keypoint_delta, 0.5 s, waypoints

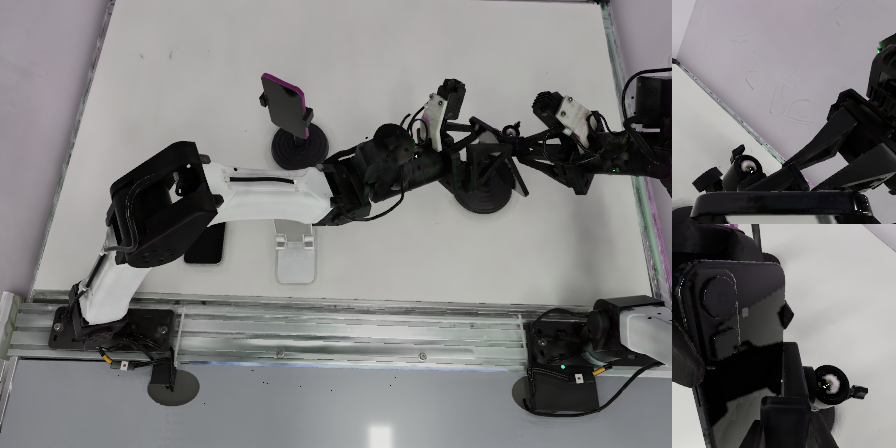R 286 667 383, -69 62 38, 48 0 88, 25. L 220 651 392, 92 4 38, 34 -54 -77, 72. Camera 886, -1 93 37, 100 1 0

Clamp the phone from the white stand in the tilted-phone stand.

R512476492504494519494491500 L500498500496507512503493494
